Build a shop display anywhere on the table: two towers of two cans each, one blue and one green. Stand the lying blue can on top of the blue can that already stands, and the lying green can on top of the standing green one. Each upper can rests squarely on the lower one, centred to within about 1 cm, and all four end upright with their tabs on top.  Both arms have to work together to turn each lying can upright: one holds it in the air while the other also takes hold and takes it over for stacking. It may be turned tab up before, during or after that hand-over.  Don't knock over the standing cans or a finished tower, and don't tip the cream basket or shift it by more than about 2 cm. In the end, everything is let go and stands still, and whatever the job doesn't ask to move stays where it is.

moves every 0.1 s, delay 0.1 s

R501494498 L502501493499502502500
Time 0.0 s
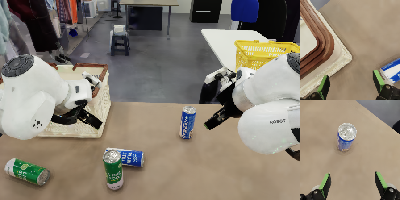C534 R559614390480583552577481560087e612514260 L452623394519585548585509449087e404514270

R501489496 L503501486497504503500
R501477491498501502500 L507501476494509506500
R500470488496503503500 L510501469492513509500
R494465485491506507500 L516503472488518511500
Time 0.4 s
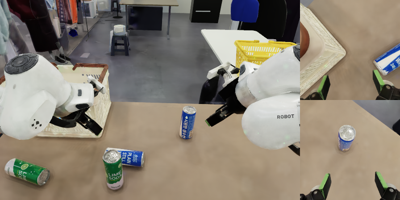C534 R560608388479583551579483560087e614514256 L455625386518589541579512440087e403515268

R490465483487508510500 L518503480486522513500
R484467484483510512500 L520504494484524512500
R482470484481513513500 L521506501483524510500
R479472485480514513500 L521506504482525508500
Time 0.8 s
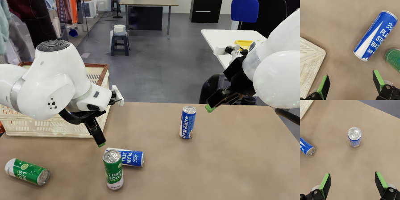C534 R555594381472589537587507548087e618516249 L462627378510598516551509415087e405515273

R480471485480514512500 L521504503481526506500
R481470486479513511500 L521503502481526504500
R481470485478513510500 L521504503481525502500
R483474487480512508500 L520503503482522501500
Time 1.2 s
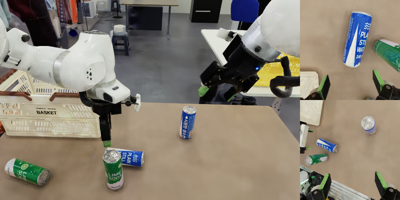C534 R545580373460591513591537517087e617515253 L472630378500599483509483402087e417518293

R485477489483510506500 L517501503484519500500
R489484492489507504500 L512500503489513499500
R494490496493504503500 L507499502493508499500
R498497498496502501500 L502499500497503499500
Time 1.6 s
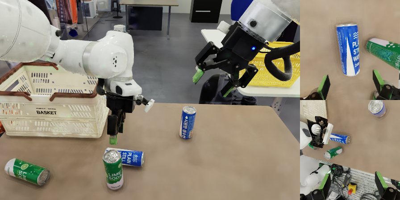C534 R541573369455589502589545501087e616514256 L477631379495594467490467406087e424523304

R499499500 L501498500
hold
hold
hold
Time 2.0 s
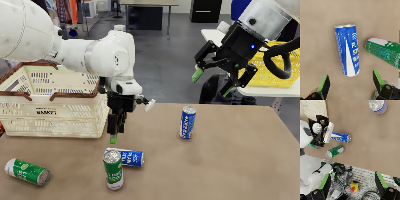C534 R540573369455589500589545499087e616514257 L478631379495594466488466407087e425524305

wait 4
L500504499
L500508497
L501510496
L501509497
L501508498
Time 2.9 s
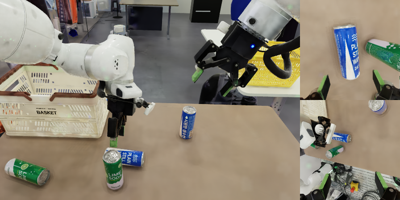C534 R540573369455589500589545499087e616514257 L478634378496594466488466407087e425524305

L500510498
L501510497
L501510497
L501509498
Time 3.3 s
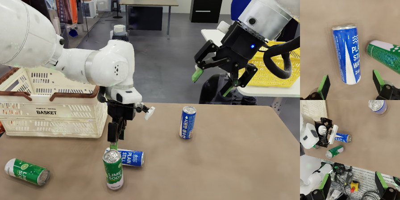C534 R540573369455589500589545499087e616514257 L478638376496594466488466407087e425524305

L501510498
L501510497
L501509497
L501509498
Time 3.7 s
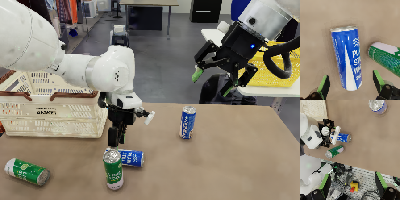C534 R540573369455589500589545499087e616514257 L478642375496594466488466407087e426524306

L501510498
L501510497
L501510497
L501507498
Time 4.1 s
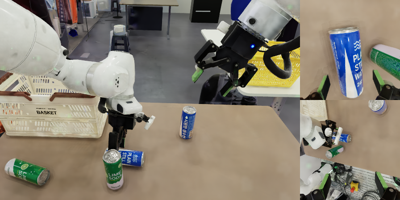C534 R540573369455589500589545499087e616514257 L478645374496594466488466407087e426525306

L501507499500500500460
L501507499500500500460
L501505499500500500460
L501502500500500500460
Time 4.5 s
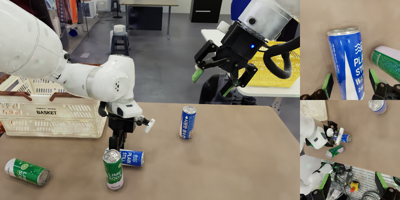C534 R540573369455589500589545499087e616514257 L478648373496594466488466407071e427525307

L500500500500500500460
L500500500500500500460
L500500500500501500460
L500500500500501500460
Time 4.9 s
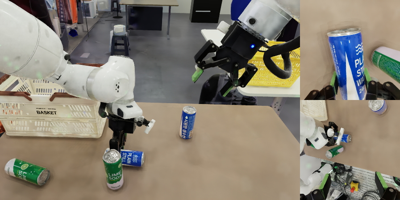C534 R540573369455589500589545499087e616514257 L478648373496594466488466407053e427525307

L500493501500500500460
L500487501
R496499500500500502500 L500473509501499498490
R492499500 L501465517502499495490
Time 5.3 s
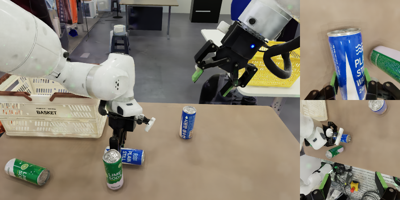C534 R540573369455589500589545499087e616514257 L478645374496594466488466407053e426524305

R481500501501500506500 L503459520504497489490
R473500501501500508500 L506457518506496484490
R466500500500500510500 L510453504508494478490
R464499501500500510500 L513450493509493475490
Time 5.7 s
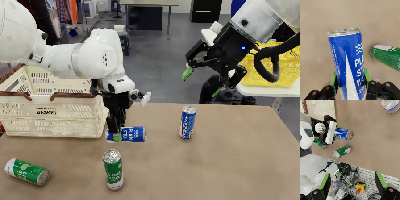C534 R531572369447585501585553499087e615514259 L481627382516595474488476404053e419520298

R462499502500500511500 L515448481510492473490
R462500501501500511500 L517447478510492472490
R467500501501500510500 L515452478508493474490
R471500501500501509500 L513458482507494477490
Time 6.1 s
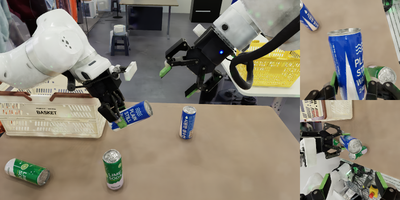C534 R514572369434575501575566499087e613514263 L488602373558581493495494400053e405515275

R481499501500500506500 L510472489505497485490
R487499501501500504500 L507482493503498491490
R495498501 L504493498501499496490
L502496500
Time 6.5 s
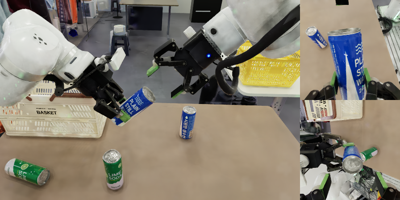C534 R508571370430571501571570499087e612513265 L491594370570572498498499400053e399515266

hold
L500497501
L500497501
L501498501
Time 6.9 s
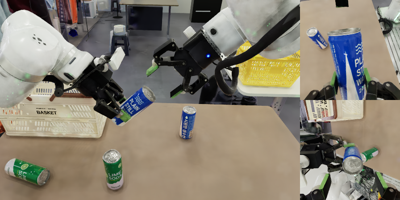C534 R508571370429571501571571499087e612513265 L491594370570571499499500400053e399515265

L501498500
hold
hold
hold
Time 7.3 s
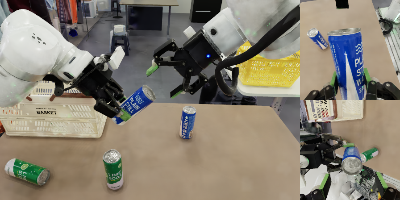C534 R508571370429571501571571499087e612513265 L491593370571571499499500400053e398515265

hold
R493506501
R487512502
R478521503
R474524503
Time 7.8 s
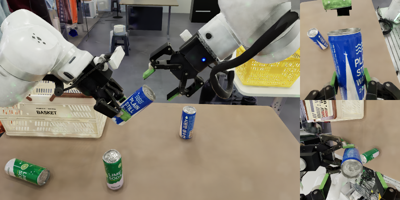C534 R504575370429571501571571499087e611513267 L491593370571571499498500400053e398515265

R479518502500500500460
R485512502500500500460
R494503501500500500460
R497501501500500500460
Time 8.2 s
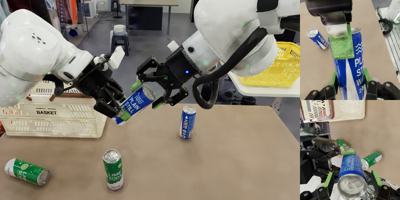C534 R497582371429571501571571499071e607513272 L491593370571571499498500400053e398515265

R499499501500500500460
R499500501500500500460
R499501500500500500460
R499501500500500500460
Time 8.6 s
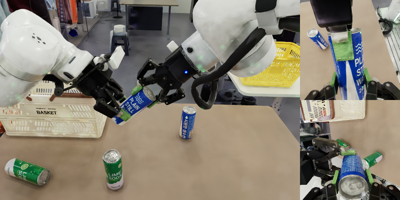C534 R497582371429571501571571499054e606514272 L491593370571571499498500400053e398515265

R499500500500500500460 L500500500500500500534
L499499500500500500534
L495495500500500500534
R500499500 L490493500499500500527
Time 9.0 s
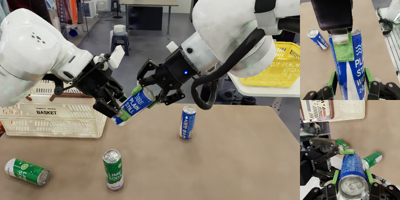C534 R497583371429571501571571499054e606514272 L491592370571571499498500400064e398515265

R505495502500500499490 L477492499500501502519
R510493503 L468492498501501504510
R519493509499500494490 L456502495502502508500
R525494514499500490490 L451515493502503511500
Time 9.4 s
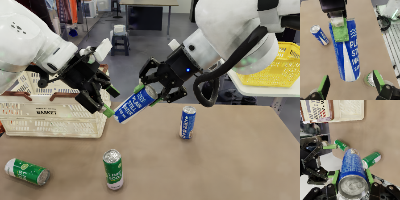C534 R501581373432573502573568499054e606514273 L478589370567574499496502400087e395516260

R528497521499500486490 L448529492503504514500
R529499524499500485490 L448534492503505515500
R530502526499500484490 L449537491503504515500
R530500526500500484490 L448536492503505515500
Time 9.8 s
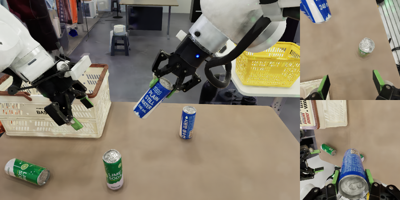C534 R513581382449586501586551499054e605514277 L455602367550587498489504401087e394517254

R530500525500500483490 L448536492503505515500
R530501525499500483490 L448536493503505515500
R530502526499500484490 L448536493503505515500
R531503527499500484490 L448536492502505515500
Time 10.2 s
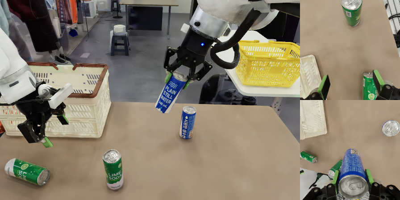C534 R524581391468595501595532499054e602515284 L436615364532595499481505402087e395518251

R529506524500501484490 L448535492502506515500
R528509523500501485490 L448535493502506515500
R525512521500500487490 L454532495502505513500
R523512519499500488490 L459529496501504511500
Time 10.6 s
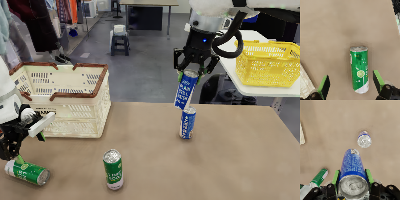C534 R538586402491600500600509499054e598518294 L411631360508600499472502404087e397518251

R515507513500500492490 L472519497500503508500
R509503507500501495490 L482513498500502505500
R505500502 L494505500
R503500501 L498503500
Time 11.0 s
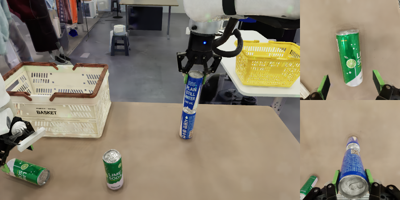C534 R542588406499600500600501498054e596520298 L403636359501600499469500405087e399517252

hold
hold
hold
hold
hold
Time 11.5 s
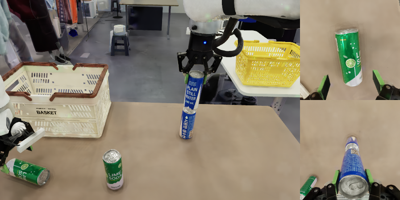C534 R542588406500600500600500498054e596520298 L403636359501600499469500405087e399517252

hold
R500502502
R500505503
R500506505
R500506505
R500505505
R500506505
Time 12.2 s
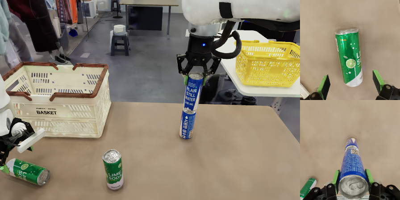C534 R542591408500600500600500498054e595521300 L403636359500600499469500405087e399517252

R500504504
R500505502
R500506501
R500508500
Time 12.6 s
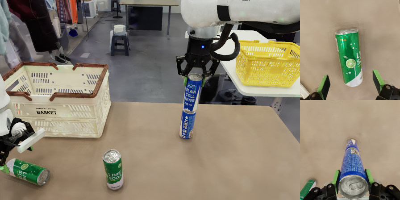C534 R542593409500600500600500498054e594522301 L403636359500600499469500405087e399517253

R500508500
R500500500
hold
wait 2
R500500500500500500534 L499504500
